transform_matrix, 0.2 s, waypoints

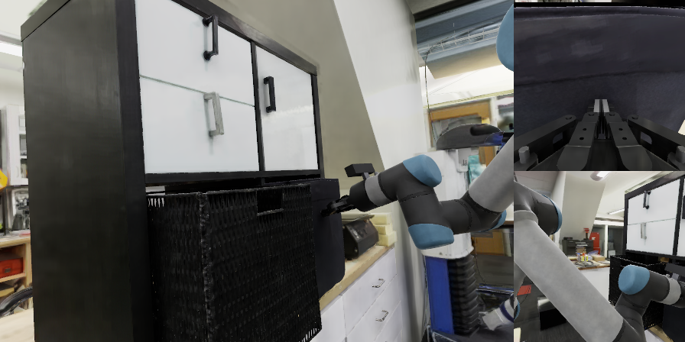R 708 -310 272, 90 -26 -34, -28 -96 0, 1. Camera 376 524 370, 56 -83 4, -83 -56 -7
matrix: 0.324 -0.277 0.905 0.708 -0.092 -0.961 -0.261 -0.310 0.942 0.001 -0.337 0.272; gripper: 0.001

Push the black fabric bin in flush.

matrix: 0.328 -0.276 0.903 0.761 -0.095 -0.961 -0.259 -0.311 0.940 -0.001 -0.342 0.269; gripper: 0.000
